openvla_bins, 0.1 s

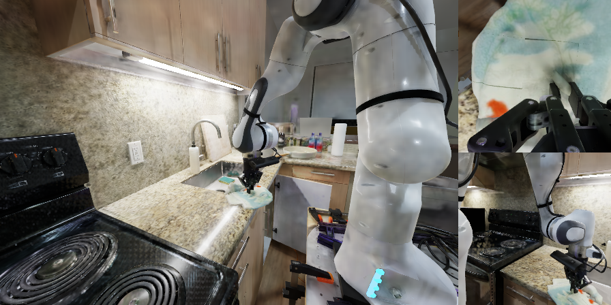R 102 181 779, 1 97 24, -85 13 -52, 15. Camera 392, -2 -97 -24

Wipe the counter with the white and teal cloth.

133 126 138 128 128 128 0
